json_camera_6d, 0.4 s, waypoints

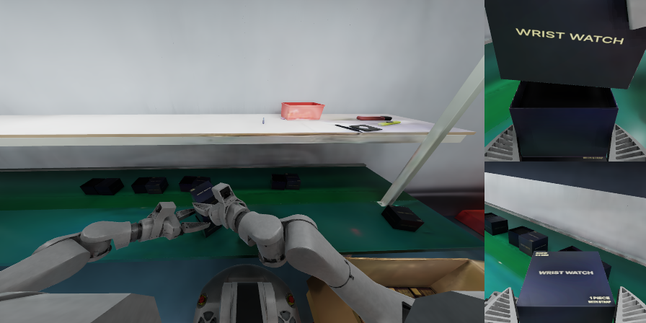R -142 148 561, -60 -6 80, 75 -40 53, 108. L -191 262 634, 65 13 75, 67 37 -64, 97. Base. Camera 636, 0 -87 -50
{"right": {"position": [-0.142, 0.148, 0.561], "rotation": [-0.289, -0.915, -0.281, 0.747, -0.399, 0.531], "gripper": 0.108}, "left": {"position": [-0.191, 0.262, 0.634], "rotation": [0.357, -0.921, -0.153, 0.674, 0.368, -0.640], "gripper": 0.097}, "base": [0.000, 0.000, 0.000]}

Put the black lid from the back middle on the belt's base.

{"right": {"position": [-0.148, 0.155, 0.557], "rotation": [-0.292, -0.914, -0.281, 0.737, -0.402, 0.543], "gripper": 0.101}, "left": {"position": [-0.191, 0.262, 0.634], "rotation": [0.357, -0.921, -0.153, 0.674, 0.368, -0.640], "gripper": 0.090}, "base": [0.000, 0.000, 0.000]}
